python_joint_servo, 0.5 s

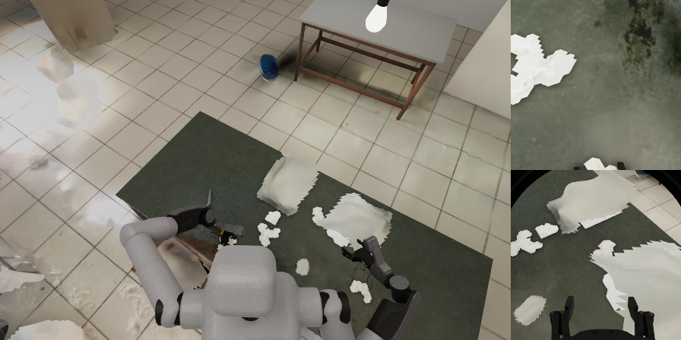R joints -43 17 60 -119 11 25 71, 262 -419 224, 74 33 -58, 41 -91 1, 70. L joints -77 37 125 -82 -33 2 -39, 351 104 17, -14 -41 -90, -94 33 0, 47. Camera -84 -12 1394, 53 0 -85, -1 -100 0
right.servo_j([-0.743, 0.295, 1.044, -2.073, 0.189, 0.443, 1.244])
right.gripper.move(0.070)
left.servo_j([-1.338, 0.648, 2.173, -1.433, -0.571, 0.041, -0.684])
left.gripper.move(0.047)

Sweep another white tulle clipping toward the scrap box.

left.servo_j([-1.342, 0.703, 2.180, -1.398, -0.573, -0.005, -0.703])
left.gripper.move(0.048)
